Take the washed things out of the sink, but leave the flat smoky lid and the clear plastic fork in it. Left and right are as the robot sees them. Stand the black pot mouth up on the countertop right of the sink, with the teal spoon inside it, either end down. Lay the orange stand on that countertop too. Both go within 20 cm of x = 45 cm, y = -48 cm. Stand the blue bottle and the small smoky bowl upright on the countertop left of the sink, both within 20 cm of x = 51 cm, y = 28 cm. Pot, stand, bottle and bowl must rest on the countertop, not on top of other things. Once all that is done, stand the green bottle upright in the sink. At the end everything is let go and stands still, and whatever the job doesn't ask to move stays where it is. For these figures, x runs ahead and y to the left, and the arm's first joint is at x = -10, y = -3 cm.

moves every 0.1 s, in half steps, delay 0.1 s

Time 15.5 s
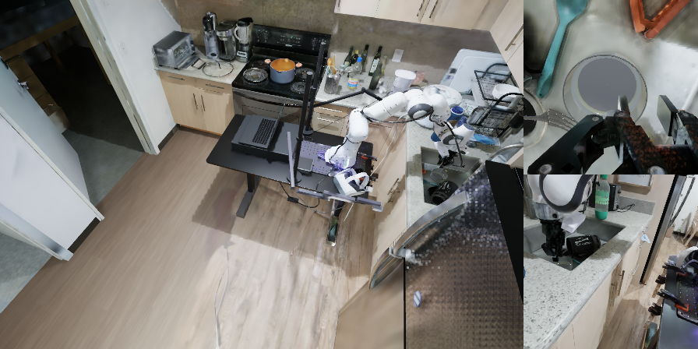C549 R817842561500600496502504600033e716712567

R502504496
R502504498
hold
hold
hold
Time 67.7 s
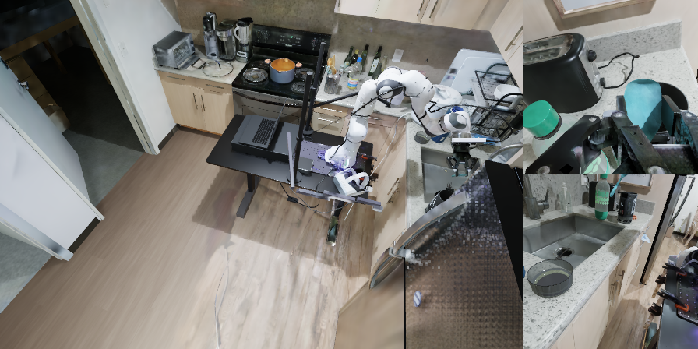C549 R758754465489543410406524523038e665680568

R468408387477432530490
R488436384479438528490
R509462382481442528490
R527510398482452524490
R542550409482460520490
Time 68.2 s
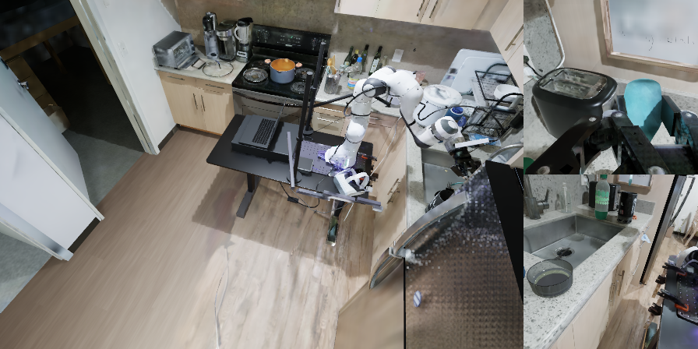C549 R751738441518530406402509483038e654679567

R542596456487474513490
R537624493491482507490
R526636524492488501490
R512632539490492497490
R504622549490494497490
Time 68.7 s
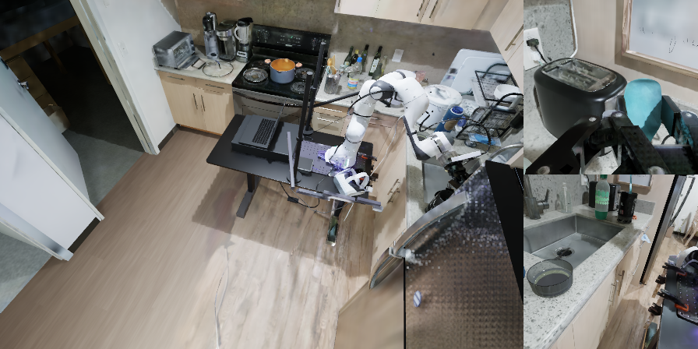C549 R753757435528522407404500471038e664681561

R499614550490496497490
R500586540492496497490
R503562530494494497490
R506536519496494498490
R507518511498494498490
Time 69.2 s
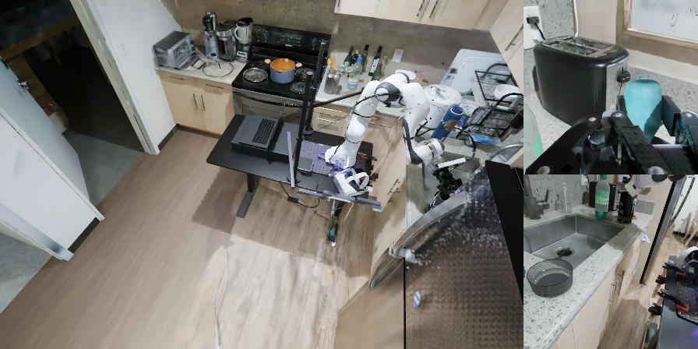C549 R752771441528518406404499471038e669682560

R509510507
R509510507
R509510507
R509510507
R507510507
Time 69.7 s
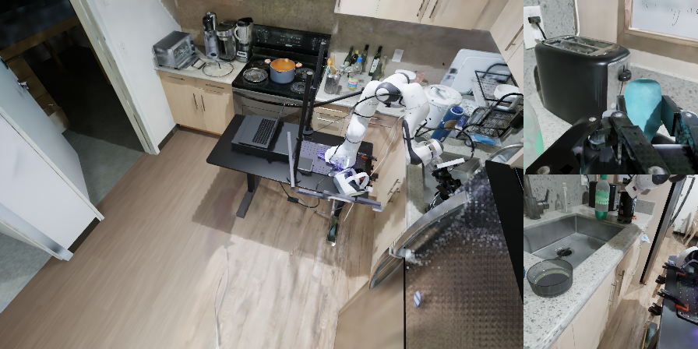C549 R752772442529518406405500470038e669682560

R506508505
R504506502
hold
hold
hold
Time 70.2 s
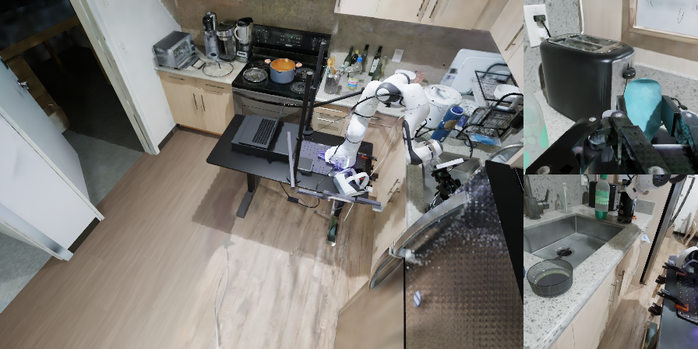C549 R753773443531517407405500469038e670682559

hold
hold
R500498498500500500522
R500498498500500500522
R500498498500500500522
R500498498500500500516
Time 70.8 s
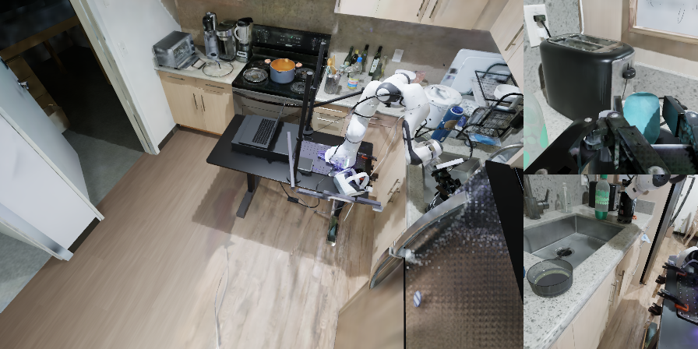C549 R753773443531517406405500469053e670683559

R500498500500500500507
hold
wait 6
R497482510
R492464519
R489436535
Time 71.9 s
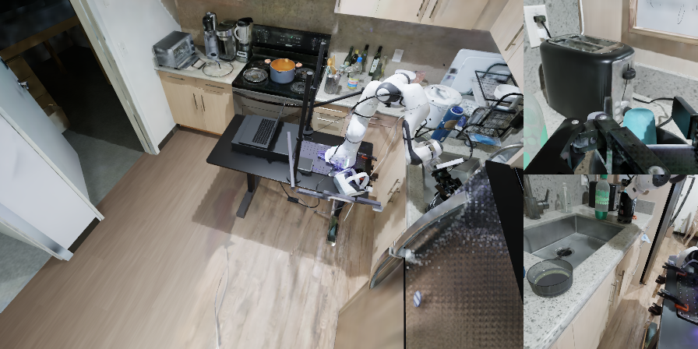C549 R754772443531517406405500468060e668682560

R481416551
R501420556520506506512
R525432557535512509512
R557448539549514511510
R562466524543508510500
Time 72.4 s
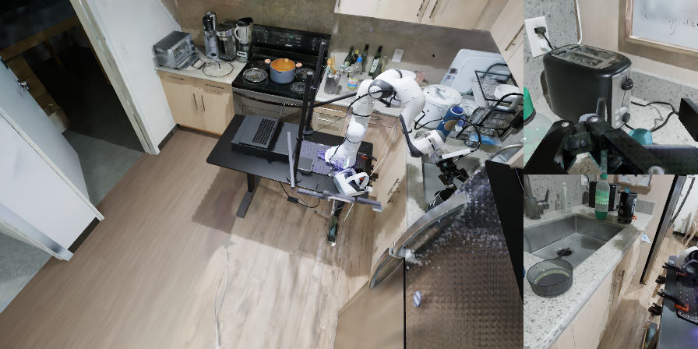C549 R755759448526525407404502474072e660680564

R574480505543508510500
R565496496537506509500
R578494501541508510500
R576496507535504507500
R591484516541506508500
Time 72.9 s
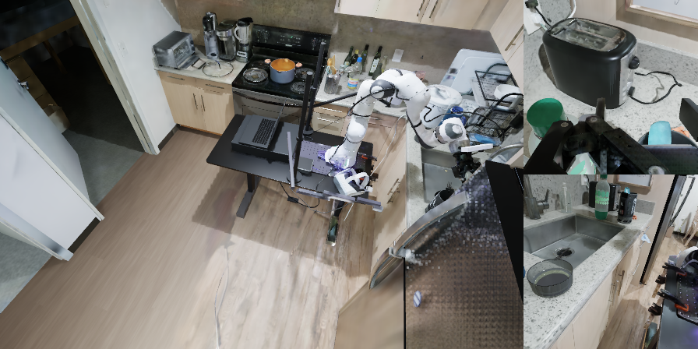C549 R764753451517549414402503483072e662680564

R577488515533504507500
R594492523541508510500
R610502532551512513500
R613506534551512513500
R616508531547510512500
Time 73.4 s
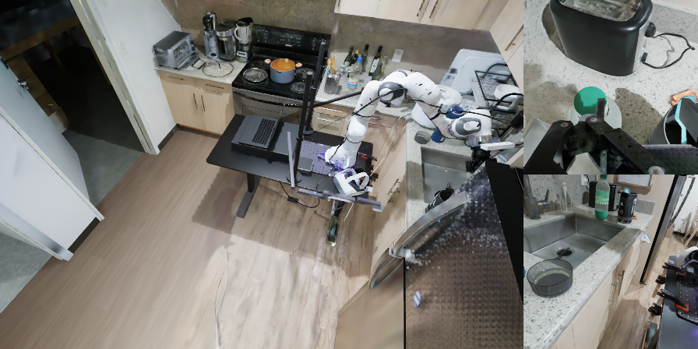C549 R779751457508573432400503492072e673683562

R587510514531506509500
R556510501518502506500
R533508493510498503500
R518504496508498503500
R510498497506498503500
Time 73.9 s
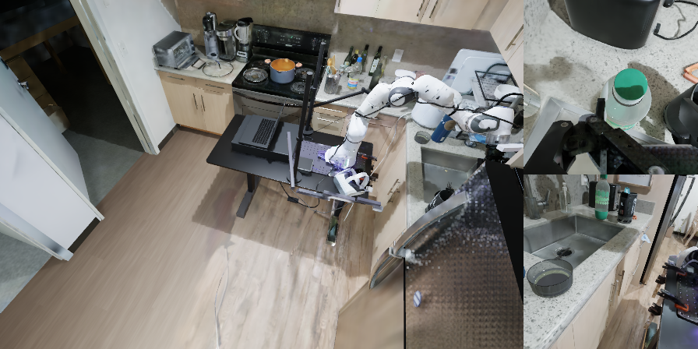C549 R789753459503580440400500496072e684688559

R508496499506498501500
R508498499
R506502499
R504504498
R502504500
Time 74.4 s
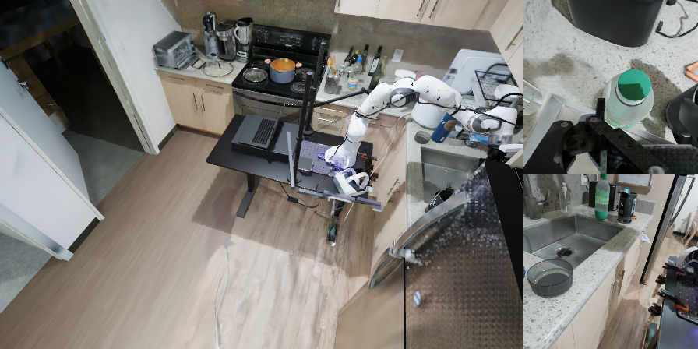C549 R790752459503582442400500495072e686688558

hold
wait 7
R499512490
R500526480
R501546464
R506562452
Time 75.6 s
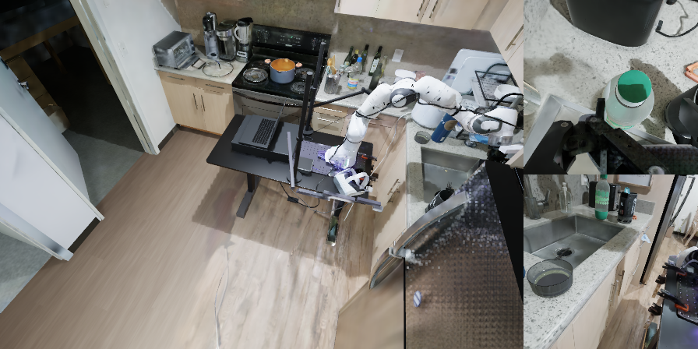C549 R789754457502582443400499496072e687690557

R513566449
R515564451
R516550459
R517536467
R518518478
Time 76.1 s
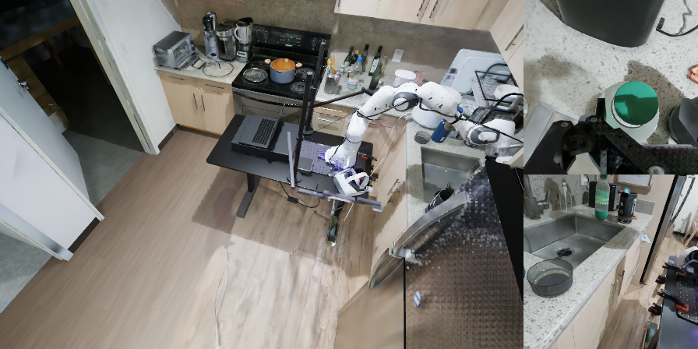C549 R788765451501582443400498496072e690692554

R517508486498496496500
R515502489498496496460
R515500491498496496460
R513502491498496498460
R513502491498496498460
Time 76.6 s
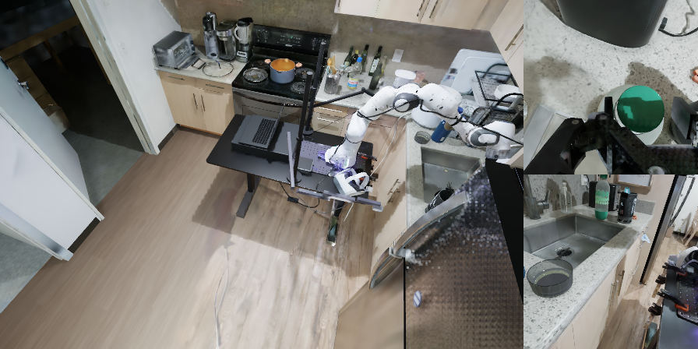C549 R789766449501583444400499496054e691693553

R511504491498496498460
R507504493498498498460
R504504496498498498460
R502504498500500500460
R502504502
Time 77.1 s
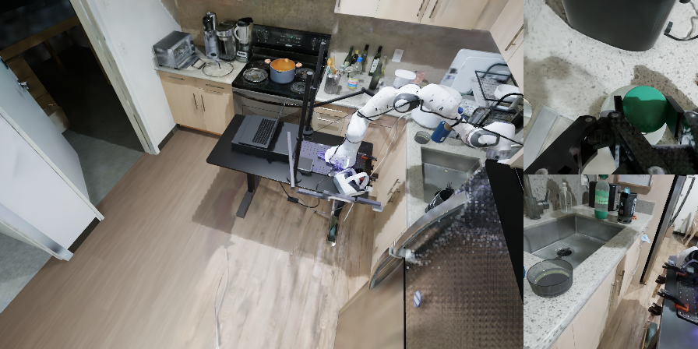C549 R791766448503582443400500494042e692694553

R500504504
R500504504
R500504504
R500480504
R500458504
R498436502
R494418501
R492428501
R488448505
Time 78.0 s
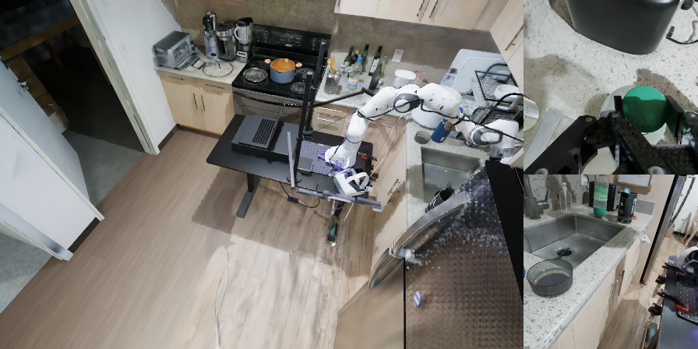C549 R792761448504582443400501494042e692694553

R485466507
R483476508
R483476508
R485476509
R487478507
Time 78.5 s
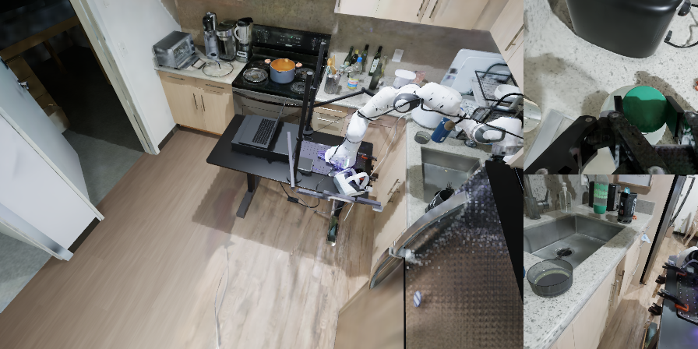C549 R792758447504582443400500494042e692694553

R489482507
R493490505
R496498502
hold
R498506498
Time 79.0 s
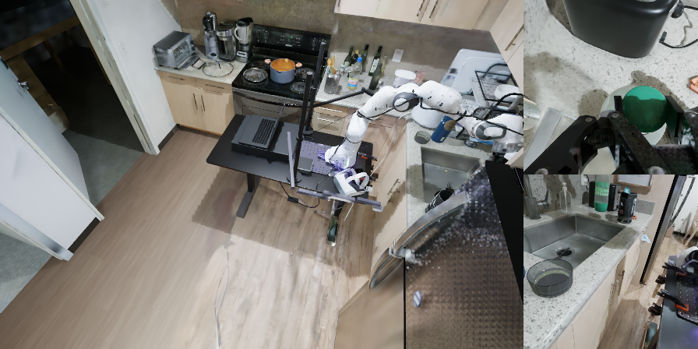C549 R791755449503582443400500495042e691693553

R498506498
R498504498
R498502498
hold
hold
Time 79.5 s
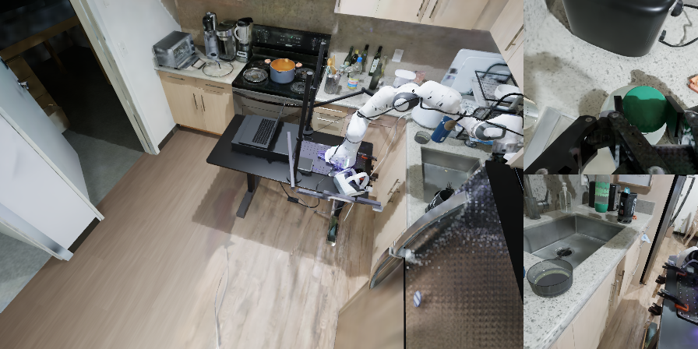C549 R791756449502582444400499495042e690692554

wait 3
R494504520
R488510543
R485520581
R484526613
R499536639
R516546652
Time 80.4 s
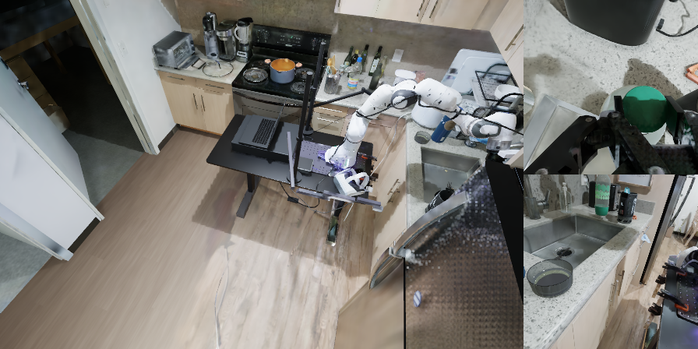C549 R789759459501582443400498494042e687690557

R523568647
R522590637
R517608620
R514620608
R513622598498504496490
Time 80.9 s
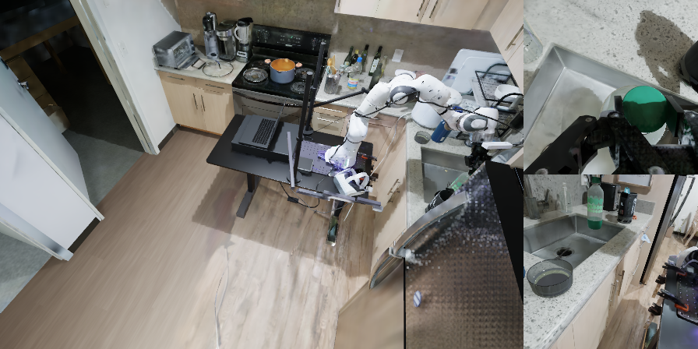C549 R794773486502582443400498493042e685687564

R516622592498504496490
R517612576499504494490
R518602562499502494490
R516586540498502496490
R514572523
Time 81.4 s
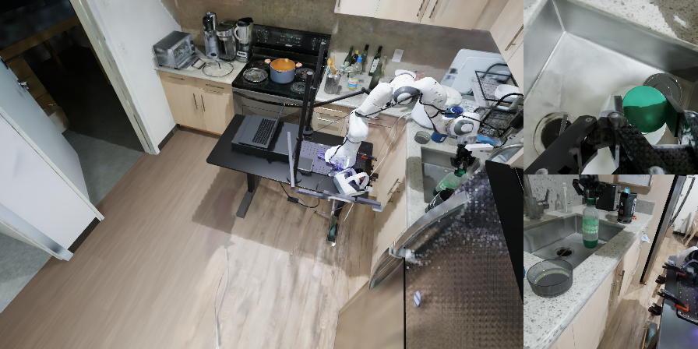C549 R795794504502582443400498493042e690689566

R511560509498504496490
R512554501498504496490
R510538497498504496490
R511524495498504496490
R511512493498504496490
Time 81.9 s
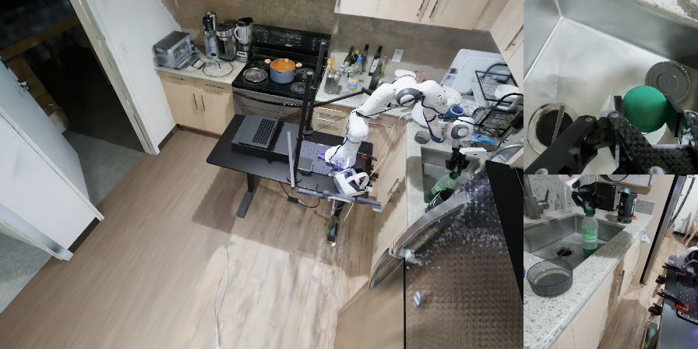C549 R796804506502582443400498493042e694691566

R511508493498504496490
R511508493498504496490
R511508493498504496490
R511508493
R511508495
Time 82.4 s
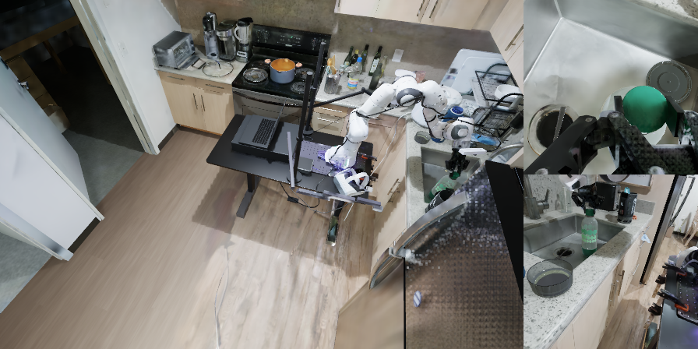C549 R796804506502582443400499494042e694692566

R510508497
R508508499
R506508501
R502508502
R500508502
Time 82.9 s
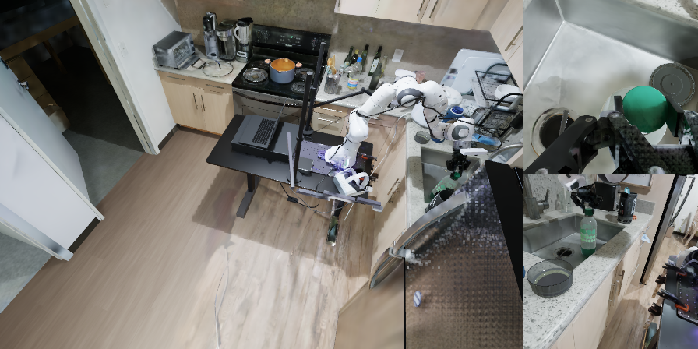C549 R797804505503582442400499495042e695692566

R498506504
R498506504
R498506504
R498506504
R498506504
R498506504
R498506504
R498506504502500500538
R498506504502500500538
R498506504502500500538
R496502502500500500530
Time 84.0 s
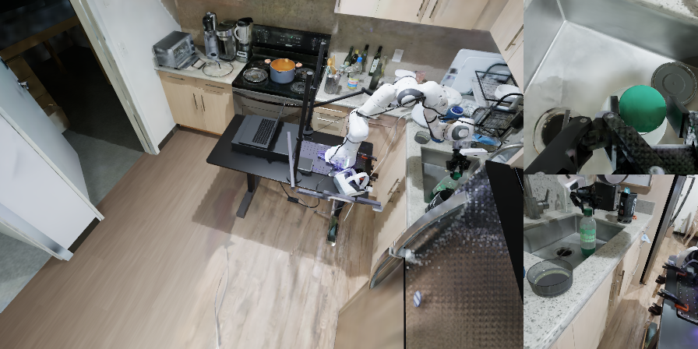C549 R798806506503582443400500495054e696693566

R494490499500498500521
R496482498500498500511
R494482497
R494482497
R494486497
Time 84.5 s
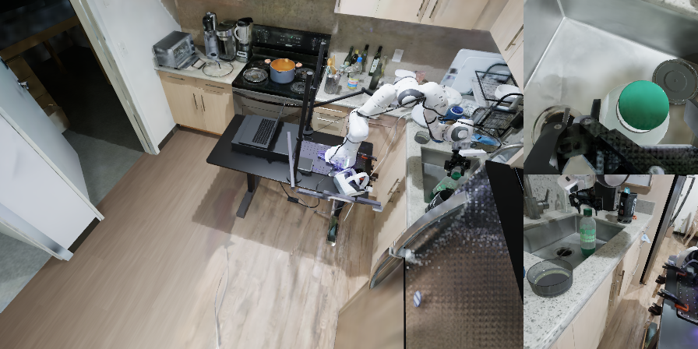C549 R798806506503582443400501495079e696693566

R492492499
R492498499
R490502501
R492502501
R494502501
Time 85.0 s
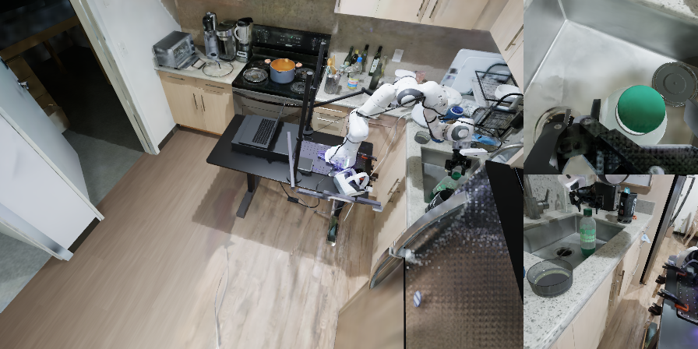C549 R798805505504582443400500494079e695692566

R497486510500500502508
R498470520500502500508
R497440538500502500507
R495416558
R493400572
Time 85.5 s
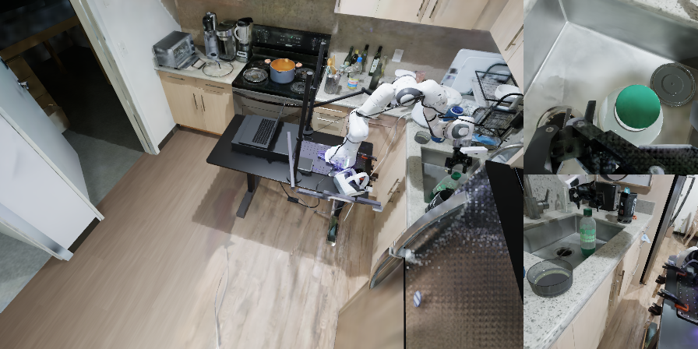C549 R797801507504582442400501494088e693691567

R491394577
R490412567
R489434553
R491466533
R492490519
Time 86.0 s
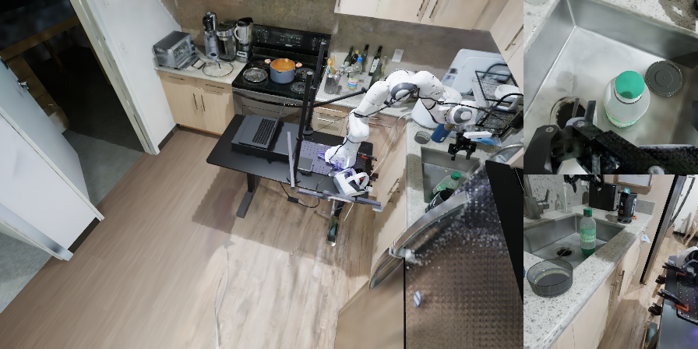C549 R797782518505581442400501493088e684686571

R495504512
R497508510
R497506510
R499504510
R501504508
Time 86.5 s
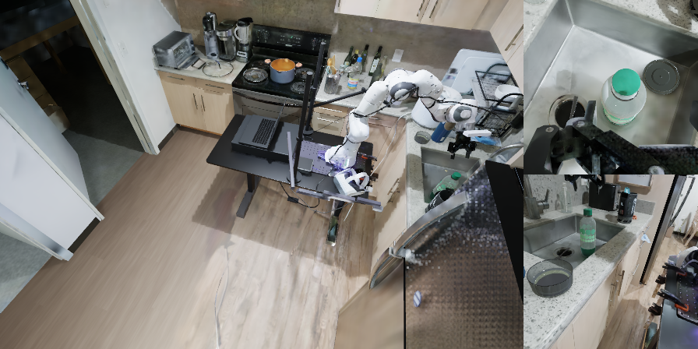C549 R796782519504581442400501494088e683685571

R503502506
R504500504
R506500501
R506498499
R506498499
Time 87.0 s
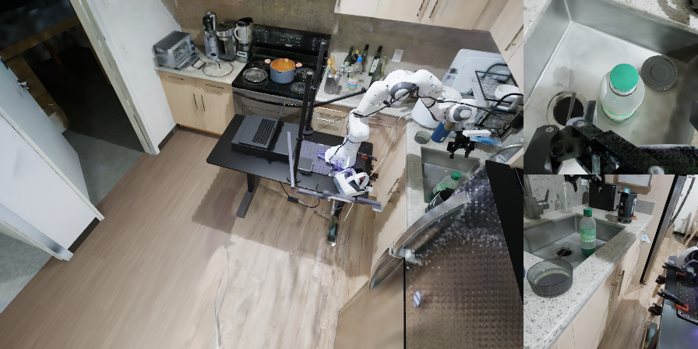C549 R796782520503582443400500495088e683685571

R504500498
R504502498
R504502498
R504502498
hold
hold
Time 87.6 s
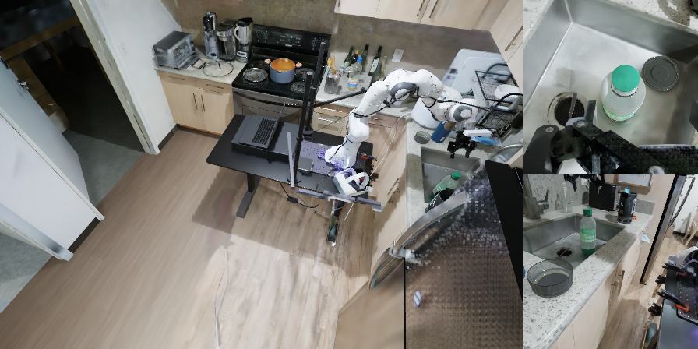C549 R796782520503582443400500495088e683685571

hold
hold
hold
hold
hold
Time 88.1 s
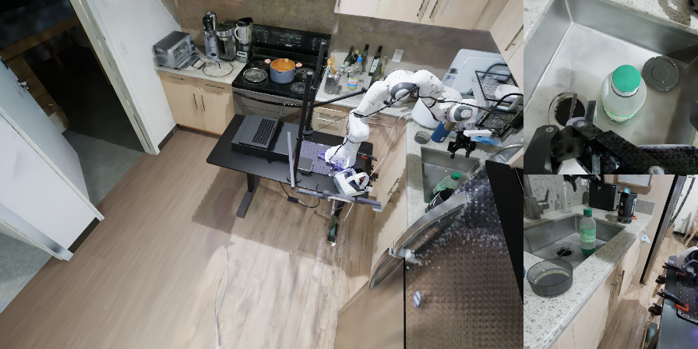C549 R797782520503582443400500495088e684685571

hold
hold
hold
hold
hold
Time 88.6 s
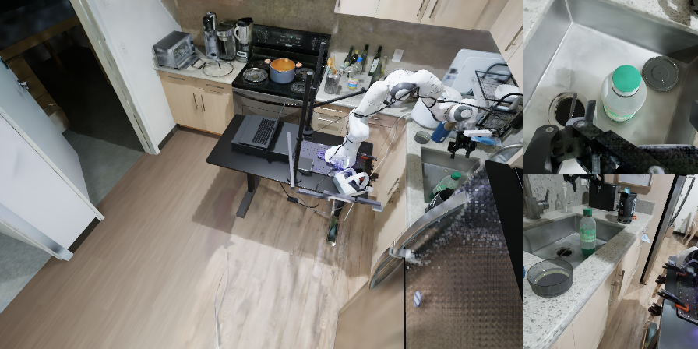C549 R797782520503582443400500495088e684685571

hold
hold
hold
hold
hold
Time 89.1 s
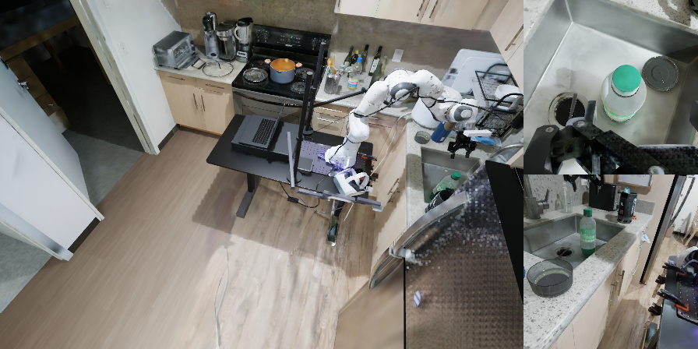C549 R797782520503582443400500495088e684685571

done
